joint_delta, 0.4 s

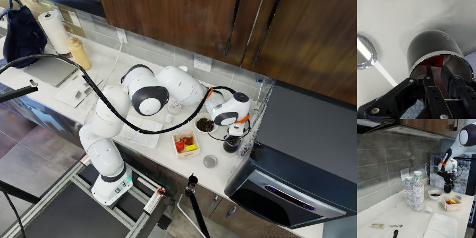R joints -20 30 -21 -109 4 141 74, 485 -430 94, -4 -15 -99, 91 -42 3, 20. Camera -139 -475 1106, 47 31 -82, 56 -83 0

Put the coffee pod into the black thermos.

R481502516507517493478501
